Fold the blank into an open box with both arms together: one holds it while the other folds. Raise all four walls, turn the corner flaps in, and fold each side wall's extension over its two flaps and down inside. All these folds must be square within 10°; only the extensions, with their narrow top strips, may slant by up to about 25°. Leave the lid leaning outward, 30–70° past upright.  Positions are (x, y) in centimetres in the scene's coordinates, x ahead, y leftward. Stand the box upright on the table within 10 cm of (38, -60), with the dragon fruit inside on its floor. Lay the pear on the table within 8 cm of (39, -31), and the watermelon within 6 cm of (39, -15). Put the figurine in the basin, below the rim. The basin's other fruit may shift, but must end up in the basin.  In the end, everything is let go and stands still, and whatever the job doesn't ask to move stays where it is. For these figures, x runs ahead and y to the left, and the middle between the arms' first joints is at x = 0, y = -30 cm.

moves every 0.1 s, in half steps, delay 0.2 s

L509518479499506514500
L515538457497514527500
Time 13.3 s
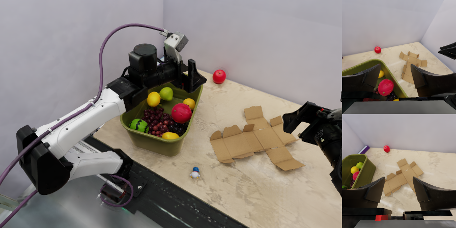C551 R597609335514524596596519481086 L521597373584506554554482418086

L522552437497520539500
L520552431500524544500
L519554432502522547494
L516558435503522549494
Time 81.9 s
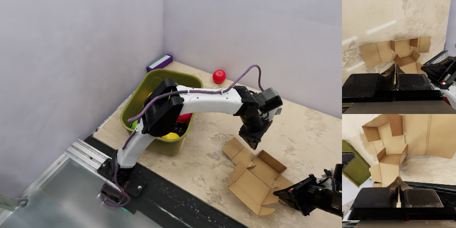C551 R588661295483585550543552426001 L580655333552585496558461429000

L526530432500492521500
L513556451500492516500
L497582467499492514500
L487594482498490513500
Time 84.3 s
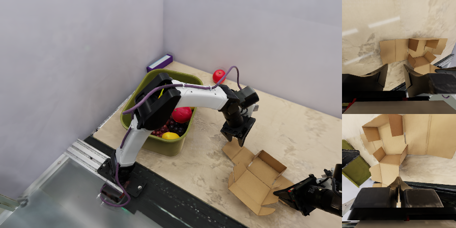C551 R588661295483585550543552426001 L567666347549587497566461436045

L498516520501506481500
L507514505502506483500
L510516494501506486500
L509520492501504490500
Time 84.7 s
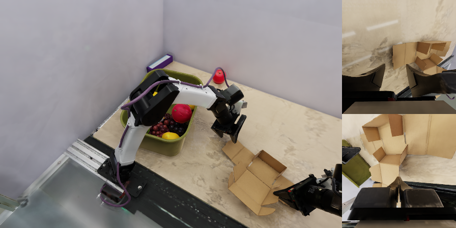C551 R588661295483585550543552426001 L563671354554584496564456437059

L505522493500504493500
L504524491
L500528493
L497534490
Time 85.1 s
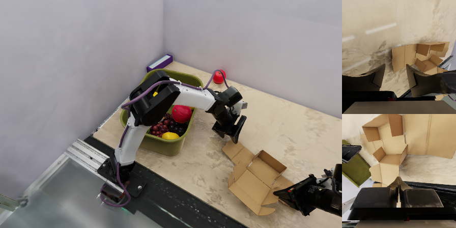C551 R588661295483585550543552426001 L565673354558581497561454436059

L496536489
L495536487
L493530488
L493524488
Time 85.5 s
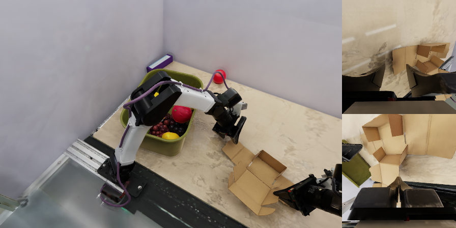C551 R588661295483585550543552426001 L565675354559581498561454435059

L493520488
L493518488
L492518486
L492518486495502503500
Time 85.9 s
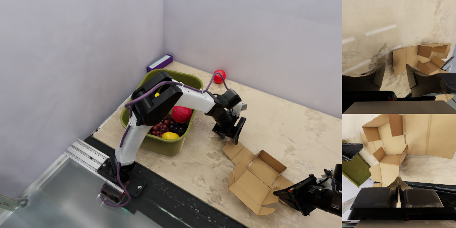C551 R588661295483585550543552426001 L566676354559580498560454435059

L496512489
L500504493
L502498496
L501496497
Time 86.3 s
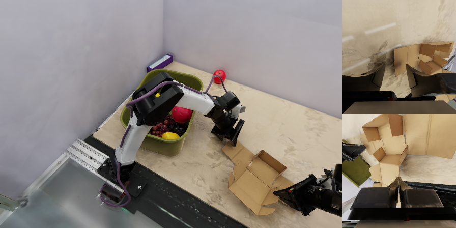C551 R588661295483585550543552426001 L564679353558581496561453436059

L502498499
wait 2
L512496489
L523496475
L529496470
L531494473
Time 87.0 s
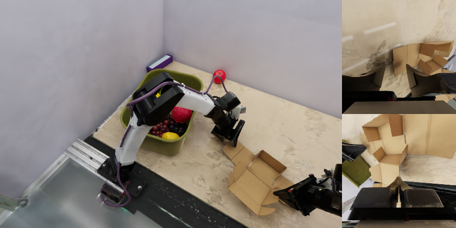C551 R588661295483585550543552426001 L565678352558581495560453435059

L527484491502494499495
L525472504503492498495
L519470510503492498492
L512470509503492501492
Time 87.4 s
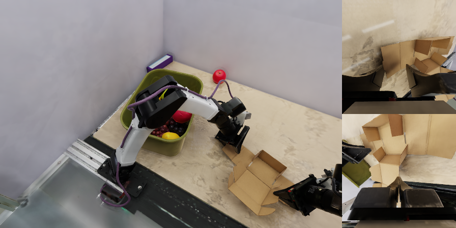C551 R588661295483585550543552426001 L568678346558581492558452434056

L506478510503494501492
L504482511502494503492
L504484511503494501492
L504484511503494501492
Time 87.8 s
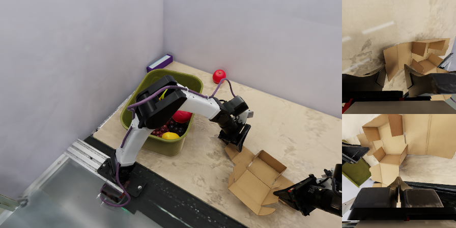C551 R588661295483585550543552426001 L569677345559581493558452434045

L504488511503494501492
L504488511503494501492
L504486511503494501492
L502488508502496499492
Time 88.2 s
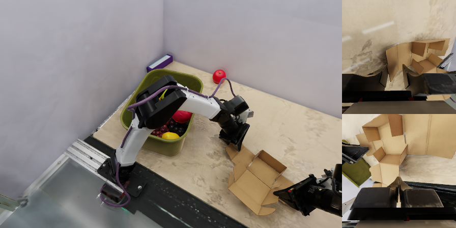C551 R588661295483585550543552426001 L570676346558581494559453434035

L500494504500498500492
L498496501500498500492
L498496501500498500492
L499496503500500500492
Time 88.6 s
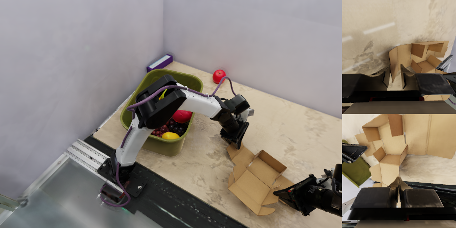C551 R588661295483585550543552426001 L570675347558581495560453435024

L501496502500500500492
L501494502501500497492
L501496502501500497494
L501496502501500497495
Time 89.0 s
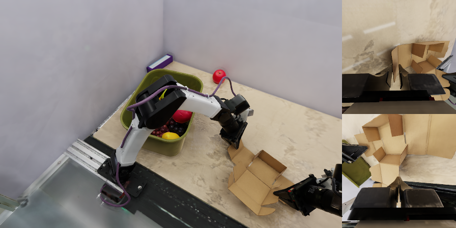C551 R588661295483585550543552426001 L570675347558582496561454436013

L501496502501500497495
L503496501501500497495
hold
hold
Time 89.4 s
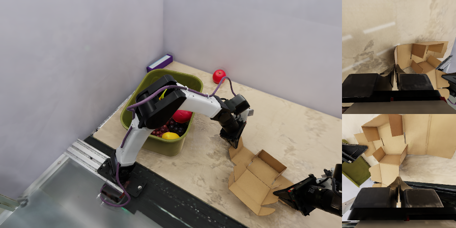C551 R588661295483585550543552426001 L570675347558582496561453436002

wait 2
L499476491507500505506
L500456479514500513500
L502440467523500519500
L505430456525500523500
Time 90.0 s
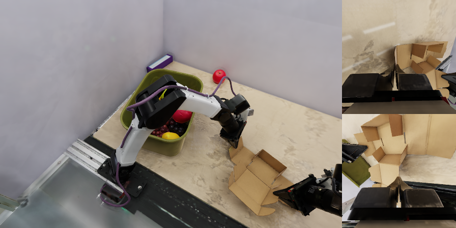C551 R588661295483585550543552426001 L570675347558582497561454435001

L508436449525500527500
L508452449523498533500
L507472452521496536500
L499504462517494538500
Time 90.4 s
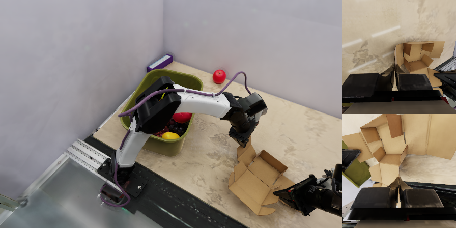C551 R588661295484585549543551426001 L575661341555583507561465429001

L489536476515490542500
R504502500 L474548492510488538500
R504502500 L477544492510490533500
R504502500 L481538488510492529500
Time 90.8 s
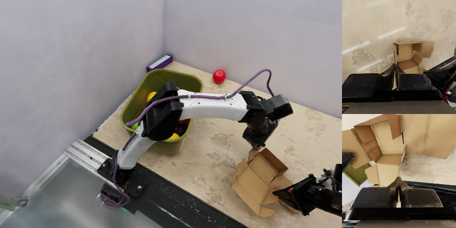C551 R588660295482585550543553427001 L581654334549586514562476425001

L490532483508494526500
L494532481507494524500
L490532483507492524500
L488532484507492524500
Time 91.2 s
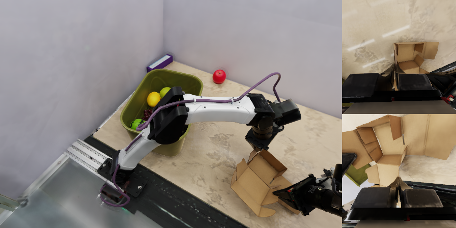C551 R588660295482585550543553427001 L581654332544588519564484425001

L490532483506492522500
L488532486503492521500
L483532491501492518500
L481532495500494516500
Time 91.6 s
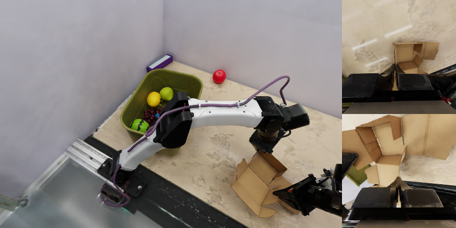C551 R588661295482585550543552427001 L583654330540589522565490425001

L481532495499494514500
L483532494499494514500
L481532495499494514500
L484530496501494513500
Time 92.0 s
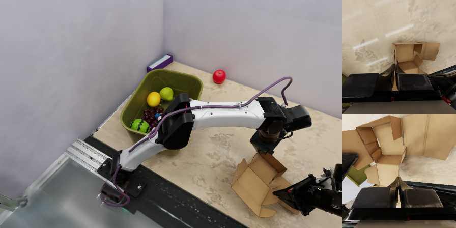C551 R588661295482585550543552427001 L583654330539589522565490425001

L488522495501496511500
L494512497501498506500
R497498502
R497498502
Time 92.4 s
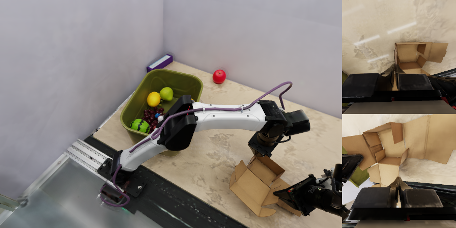C551 R588661295483585549544551426001 L581658329533591524569494427001

hold
hold
hold
L503498501500502500514
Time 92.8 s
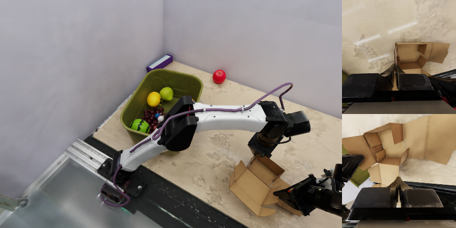C551 R588661295483585549544551426001 L581658329532592524569495427001

L503498501500502500513
L503498501499502498510
L503504501
L503506501
L503508501
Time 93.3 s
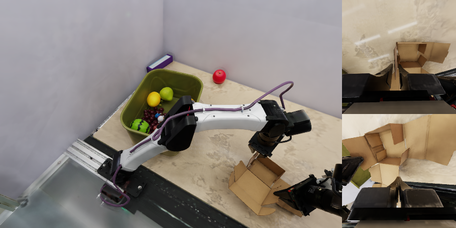C551 R589661295484586549542551425001 L581657329532592524569495427014

L501466506499502494500
L500426512499502489500
L499410514493502483500
L496404514490502478500
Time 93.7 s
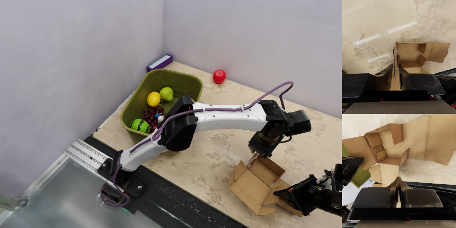C551 R589661295484586549542551425001 L581657329533592523568494427014

L478432526484502477500
L468444537481502474500
L469470543479502471500
L484488548478502466500
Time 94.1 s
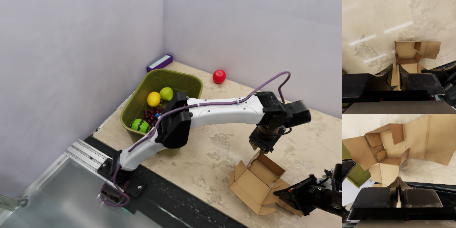C551 R589661295484586549542551425001 L579651330536592517568487428014

L501520534478506466508
L515540519478508466508
L529522506485508469506
L544498489493508472512
